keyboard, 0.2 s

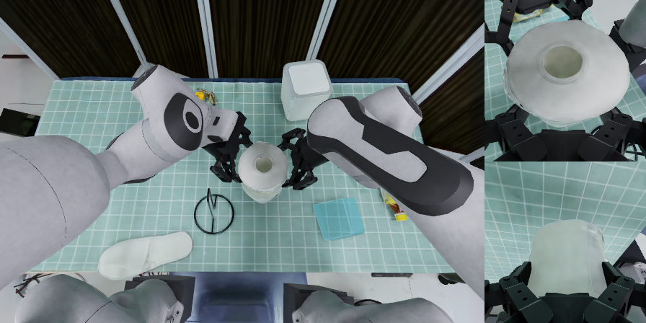R 103 645 240, -56 82 -7, 14 1 -99, 85. L 17 642 249, 58 79 -20, -34 1 -94, 85. Camera 862, 1 93 37, 100 -1 0

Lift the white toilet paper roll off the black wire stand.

R> f49 L> f49
